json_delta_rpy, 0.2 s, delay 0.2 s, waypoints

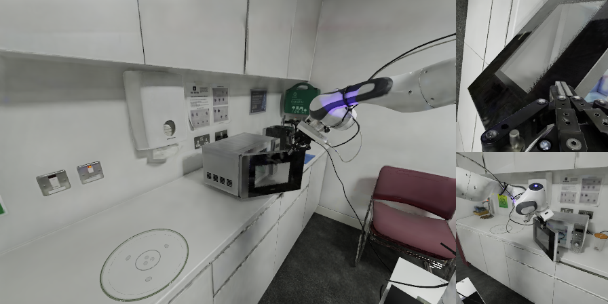R 636 -124 251, 49 19 -85, 76 38 52, 0. Camera 144 662 548, 74 -59 -32, -62 -78 0

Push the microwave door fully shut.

{"arm": {"position": {"x": 77.8, "y": -39.8, "z": -8.6}, "rotation": {"roll": 2.4, "pitch": 0.5, "yaw": -1.7}}}
